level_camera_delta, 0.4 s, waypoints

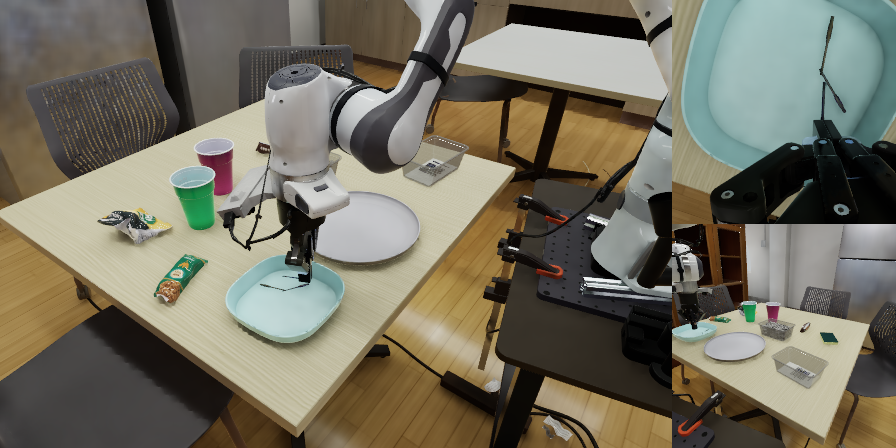R -56 526 596, -1 100 -1, 19 1 98, 3. Camera 583, 0 58 82, 100 1 0

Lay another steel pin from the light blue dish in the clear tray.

R537490559501548499497
